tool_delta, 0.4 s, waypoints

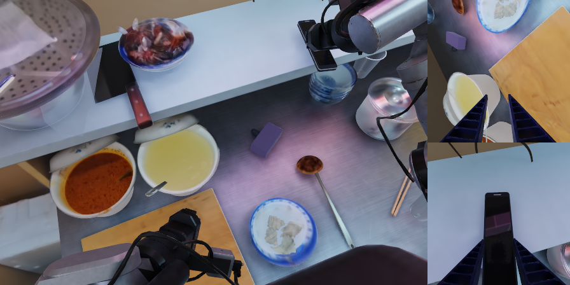R 259 492 581, -10 70 70, 99 -1 14, 46. L -38 631 160, 32 81 49, -22 57 -80, 34. Camera 817, 0 86 51, 100 0 0

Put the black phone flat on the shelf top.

R526481533499500502454 L500500500500500500501
